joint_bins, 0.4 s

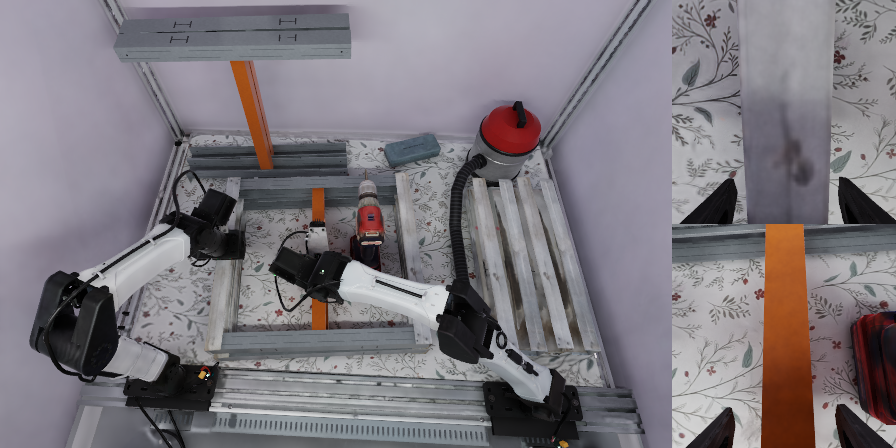R joints 69 141 126 -55 32 59, 279 85 87, 61 9 -79, 9 -100 -4, 72. L joints -19 88 55 -42 -6 -23, 304 312 81, 31 1 -95, 7 -100 1, 68. Camera -99 15 955, 49 3 -87, 5 -100 -1

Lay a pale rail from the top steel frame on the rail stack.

128 128 128 127 128 128 26 128 128 128 128 129 128 25
